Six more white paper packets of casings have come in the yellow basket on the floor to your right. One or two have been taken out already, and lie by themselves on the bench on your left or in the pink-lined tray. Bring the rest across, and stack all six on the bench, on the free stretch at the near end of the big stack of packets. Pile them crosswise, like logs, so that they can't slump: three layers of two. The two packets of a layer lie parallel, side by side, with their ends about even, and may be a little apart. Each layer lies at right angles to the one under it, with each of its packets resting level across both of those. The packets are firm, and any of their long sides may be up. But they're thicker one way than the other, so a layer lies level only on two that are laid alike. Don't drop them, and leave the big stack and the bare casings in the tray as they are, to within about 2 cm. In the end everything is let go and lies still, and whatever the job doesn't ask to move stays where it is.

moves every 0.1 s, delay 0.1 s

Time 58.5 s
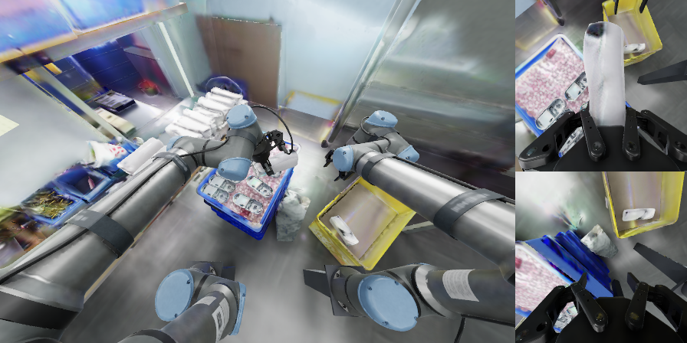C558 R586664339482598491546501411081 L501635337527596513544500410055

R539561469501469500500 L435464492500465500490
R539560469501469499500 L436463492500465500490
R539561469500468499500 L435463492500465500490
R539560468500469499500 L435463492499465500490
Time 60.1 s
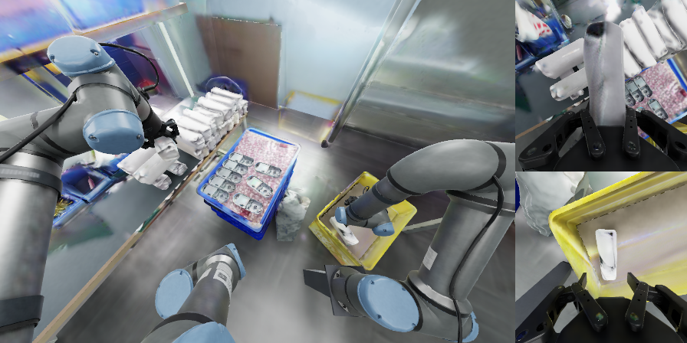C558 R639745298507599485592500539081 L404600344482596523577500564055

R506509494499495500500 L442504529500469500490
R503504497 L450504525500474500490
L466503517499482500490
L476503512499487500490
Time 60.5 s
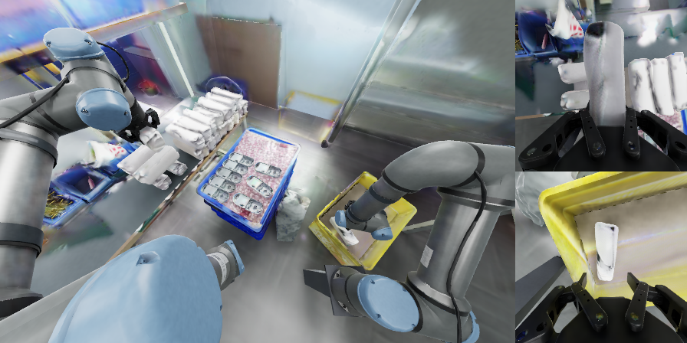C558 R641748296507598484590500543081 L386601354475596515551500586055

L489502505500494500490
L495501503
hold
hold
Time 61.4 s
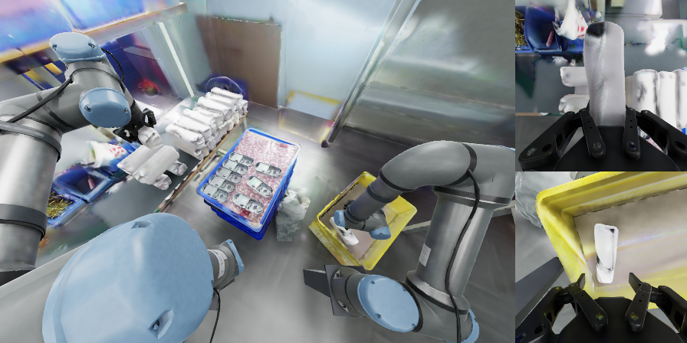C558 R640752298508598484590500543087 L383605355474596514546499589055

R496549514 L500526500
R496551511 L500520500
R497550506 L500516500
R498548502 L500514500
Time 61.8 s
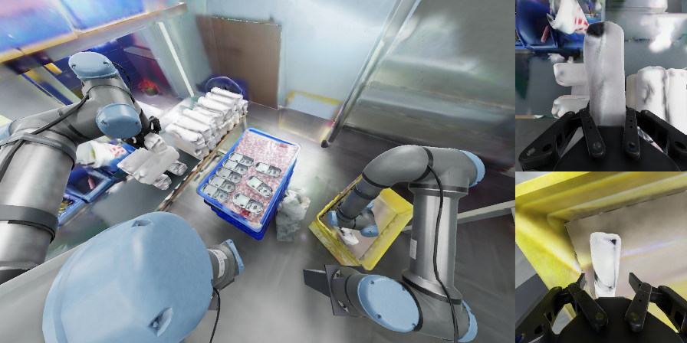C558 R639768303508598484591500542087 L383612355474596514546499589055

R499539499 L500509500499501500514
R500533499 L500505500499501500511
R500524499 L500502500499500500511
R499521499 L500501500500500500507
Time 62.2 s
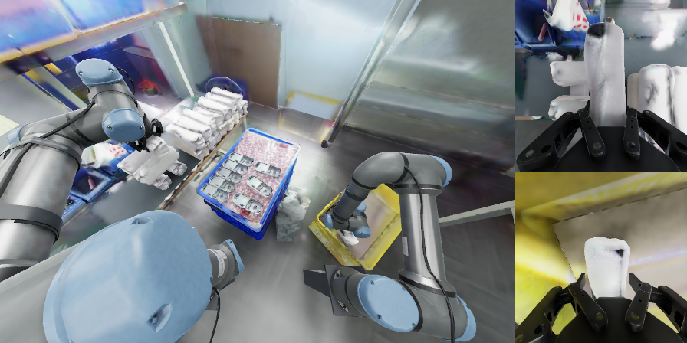C558 R639781303508598484591500542087 L383615355474596514547500588063

R499512499500500500460
R499506499500500500460
R500501499500500500460
R500501499500500501460
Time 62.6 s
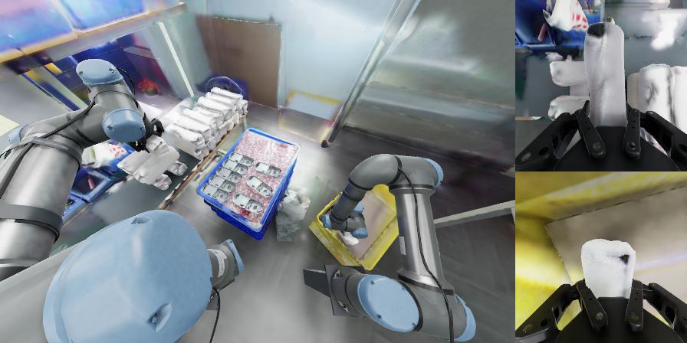C558 R639785303508599485591500542064 L383615355474596514547500588066

R500501498500500501460
R500501498500500500460
R500501498500500500460
hold
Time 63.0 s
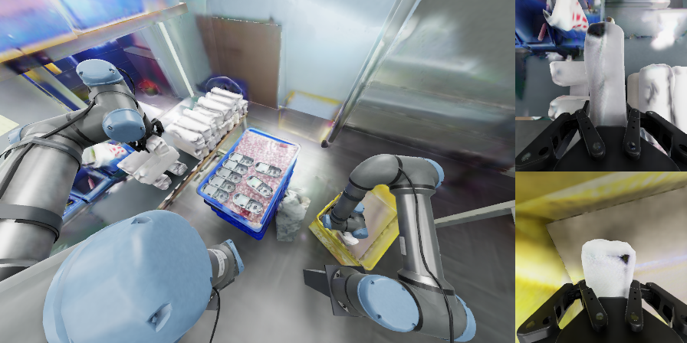C558 R639785303507599485591500542063 L383615355474596514547500588066

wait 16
R500493499 L502493499
R500485500 L504485498
R500466501 L509468496
R500454501 L512456495
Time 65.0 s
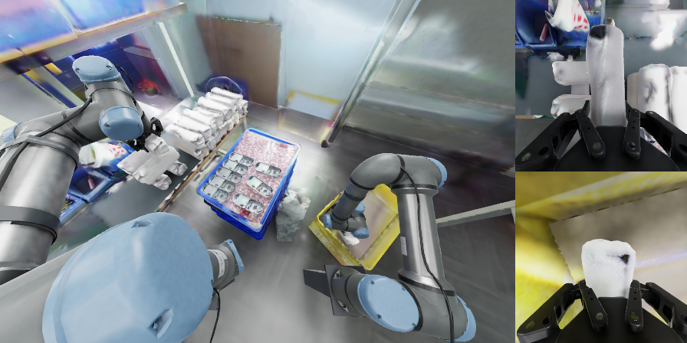C558 R639781303507599485591500542063 L384611354475596513547500588066

R499437501 L522444491500501500500
R499431501 L530441488500502500500
R494424504 L548455484500515500500
R490425505 L558472482500528501500
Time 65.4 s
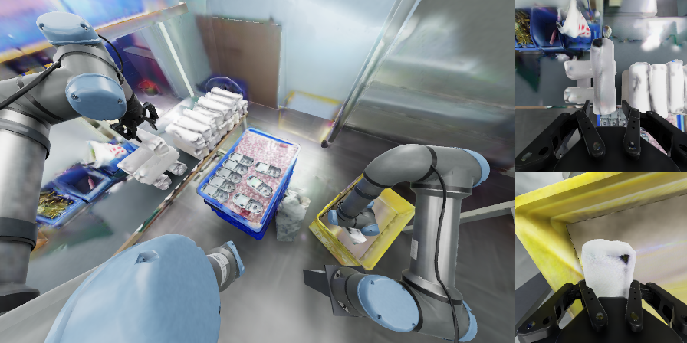C558 R639757304507599485591500542063 L394592350475596514550500587066

R482426509501506500490 L569491481500537500500
R477428511501511500490 L572498481500537500500
R468432515500522500490 L575505483500537500500
R464435517500528500490 L576507484500537500500
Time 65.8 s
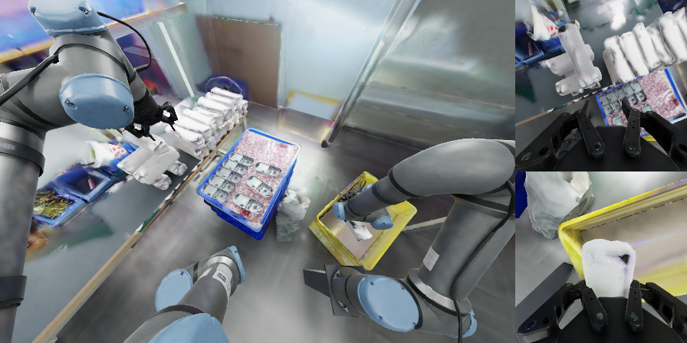C558 R631731307505599484595500531063 L419590343484596524584500555066

R457440520500533500490 L575510488500537500520
R454443523501532500490 L575513490500537500520
R450446525500531501490 L575517493500538500520
R450447525500531501490 L575519494500537500507
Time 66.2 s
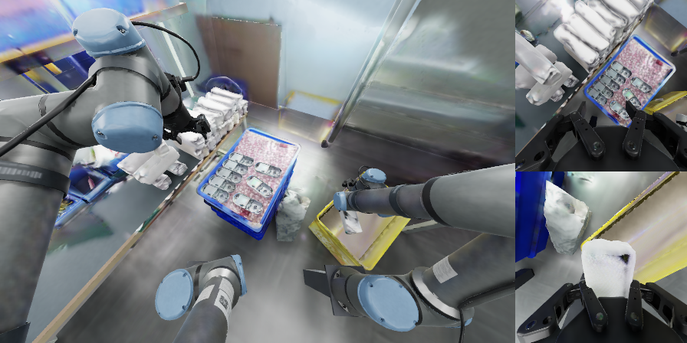C558 R615710315499599483600500491063 L446594339497596529599500512087

R449447525500531500490 L574522497500537500500
R449447524500532500490 L574524499500537500500
R449447525500531500490 L573527502500537500500
R449447525500531501490 L572529503500536500500
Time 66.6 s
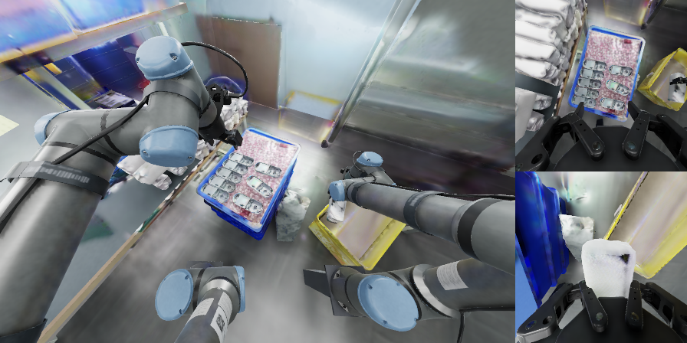C558 R597691323492599485588500453063 L473602338510596527594500466087

R449447525500531500490 L571530504500536500500
R449447524500532500490 L572530504500536500500
R449447524500531500490 L572530504500537500500
R450447524500531500490 L572529504500536500500
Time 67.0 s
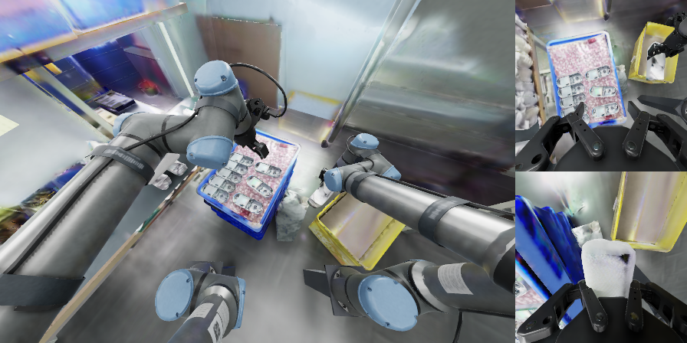C558 R581675331488599488567500426063 L495612339520596521574500433087

R450447524500531500490 L570529504500536500500
R450447524500531500490 L570529504500535500500
R456454521501527501490 L562525504500531500500
R462460519501523501490 L555522503500527500500
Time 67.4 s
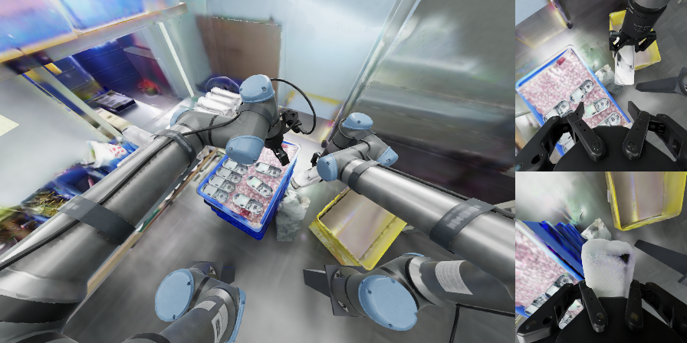C558 R561654341484599494531500405063 L522623341527596509534500406087

R474473513500516500490 L537515502500519500500
R481480509500511500490 L526511501500514500500
R492491504500505500490 L512505501500506500500
R496496502 L506502500
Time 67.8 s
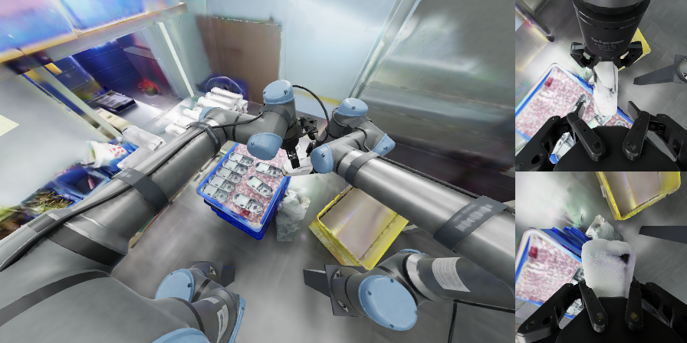C558 R554647344483598497516500401063 L532628341529596504516500401087

hold
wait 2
L503507500
L504513500
L508526501
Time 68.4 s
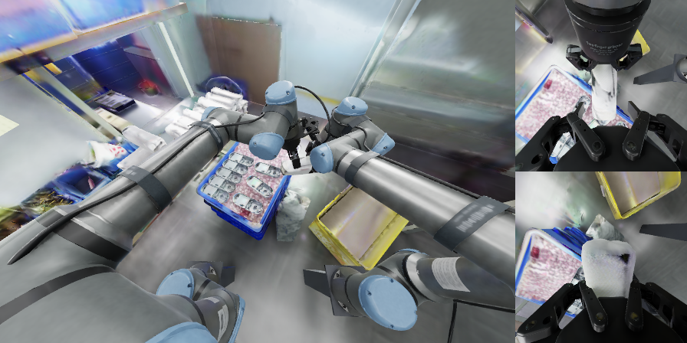C558 R553646345483598498515500401063 L533629341529596504515500401087

L510533501
L512538501
L511538501
L509530501
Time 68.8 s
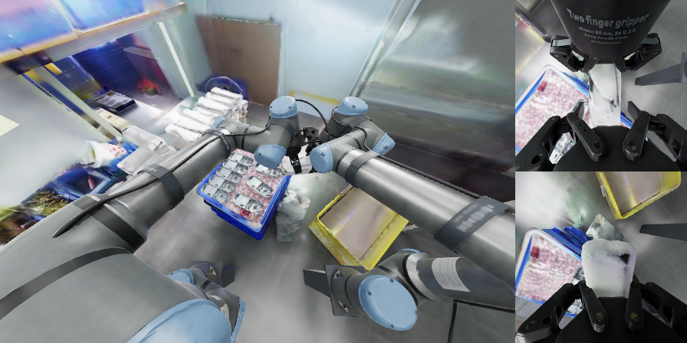C558 R553646345483598498515500401063 L537641342529596504515500401087

L507523501
L503511500500500500460
L501506500500500500460
L500501499500500500460
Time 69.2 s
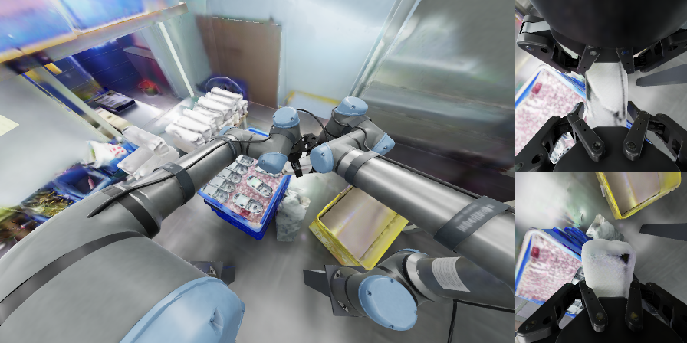C558 R553646345483598498515500401063 L539647342529596504515500401069

L500500500500500500460
L501501498499500500460
L501501498499500500460
L501501498499500500460
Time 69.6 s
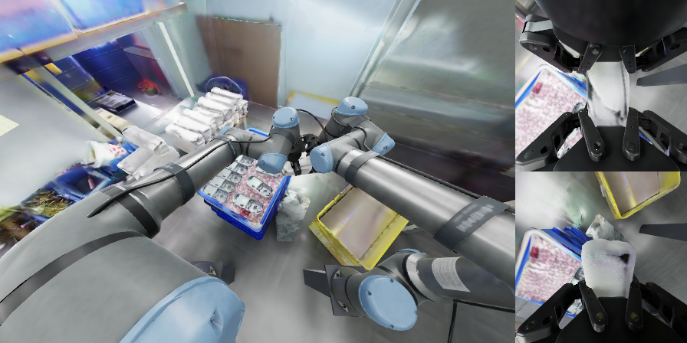C558 R553646344483598497515500401063 L539647343529596505515500401061

L501501498
L501501498
L501501498
L501501498
L501501498
L501501498
L501501498
L501501498
L501501498
L501501498
L501501498
L501501498
L501501498
L501501498
L501501498
L501501498
L501501498
R500500501500500500523 L501501498
R500500501500500500524 L501501498
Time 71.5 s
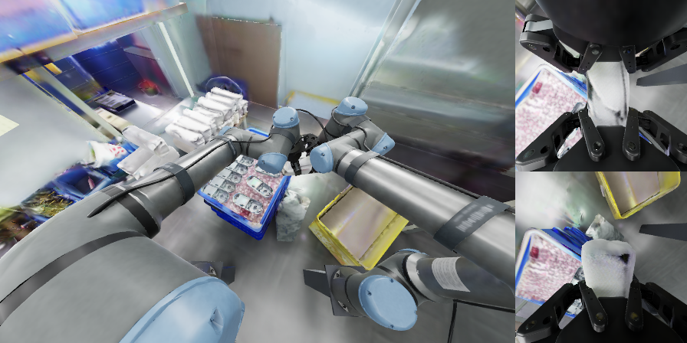C558 R553646344483598497515500401063 L539647343529596504515500401061

R500500501500500500523 L501501498
R501500500500500500517
hold
hold
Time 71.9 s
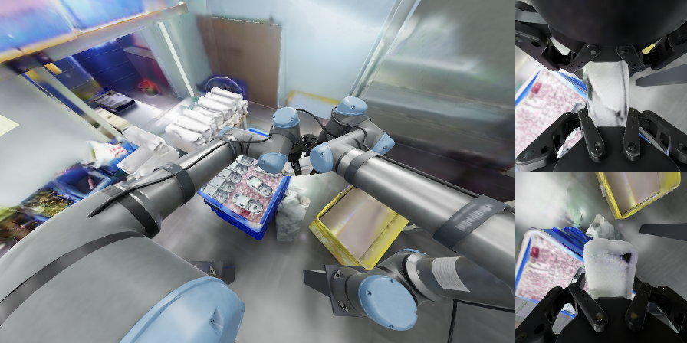C558 R553646345483598497515500401086 L539647342529596504515500401061

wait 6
R507498500 L493499499
R513497502 L485498498
R529493504 L468496496
R538490507 L457493495
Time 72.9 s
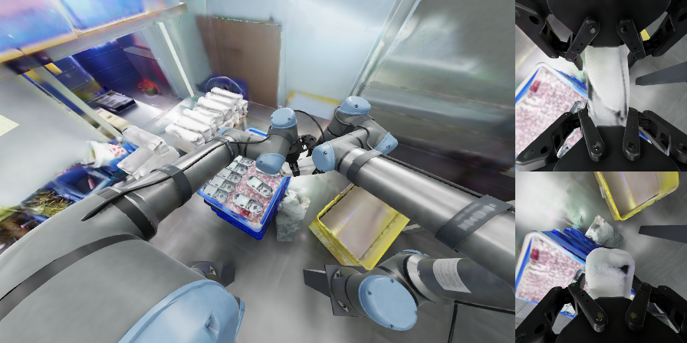C558 R558645345483598497515499401086 L535647341529596503515499401061

R554487509 L442487491501497500490
R560486510 L435482488501494500490
R558486510 L432474484501483500490
R549489508 L434469482500474500490
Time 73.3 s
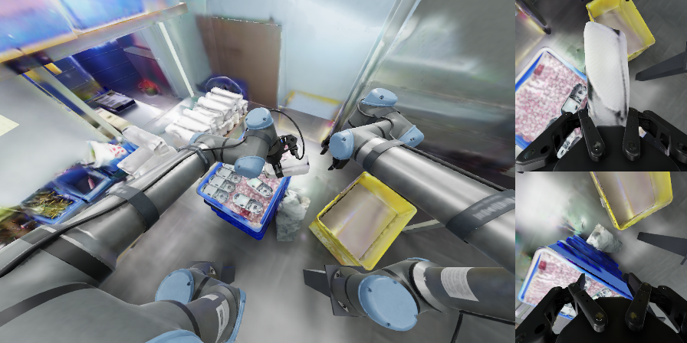C558 R578641348483598497515500401086 L513642337528596506522500402061

R533492506 L436463481500468500490
R524495504 L436462481500468500490
R510497503 L437462480501468500490
R504499502 L437463479501468500490
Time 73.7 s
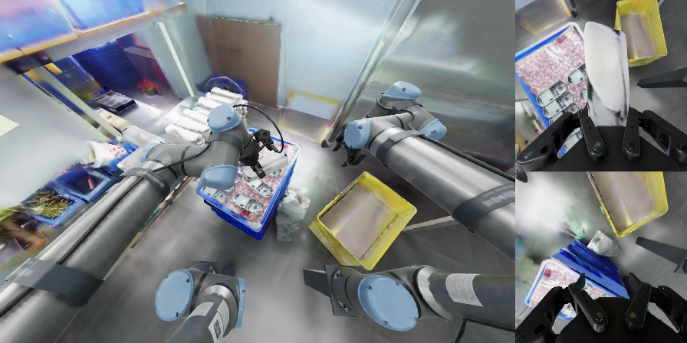C558 R588639349483598497515500401086 L490629330524596516558499419061

L437463479501468500490
L437462480500468500490
L437462480500468500490
L437462480500468500490
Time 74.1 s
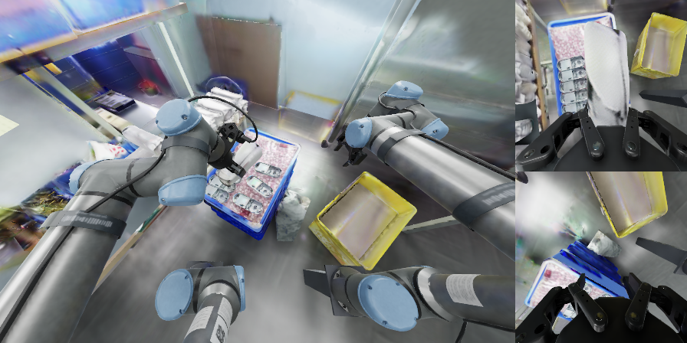C558 R588639349483598497515500401086 L468616322516596524585499448061

L435463481501468501490
L435463482501468501490
L432466487501467501490
L431468490500466500490
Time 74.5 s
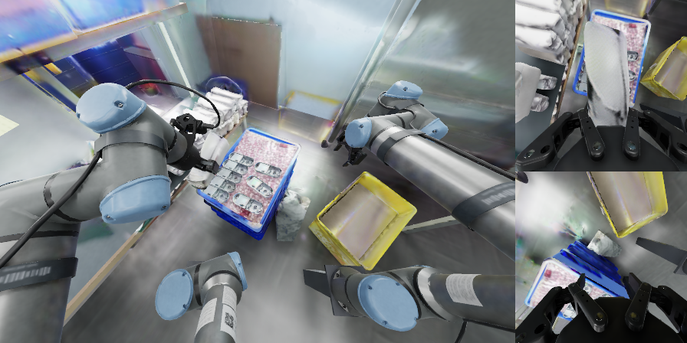C558 R588639350483598497515500401086 L445603316504596529599500485061

L428473496500464500490
L427476500500464500490
L426482507501464501490
L426485511500464501490
